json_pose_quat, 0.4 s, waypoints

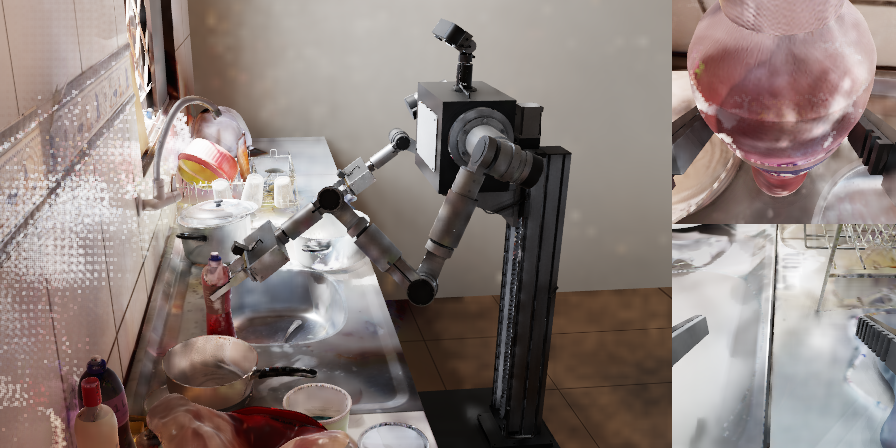R 320 -396 91, 81 2 -59, 2 -100 0, 92. L 625 397 164, 80 7 -59, 9 -100 0, 60. Camera 519 1838 828, -10 -93 -34, -99 10 0
{"right": {"position": [0.320, -0.396, 0.091], "rotation": [0.004, -0.892, -0.011, -0.451], "gripper": 0.092}, "left": {"position": [0.625, 0.397, 0.164], "rotation": [0.018, -0.892, -0.040, -0.451], "gripper": 0.060}}

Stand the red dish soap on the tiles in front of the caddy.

{"left": {"position": [0.626, 0.449, 0.242], "rotation": [0.031, -0.886, -0.062, -0.458], "gripper": 0.019}}
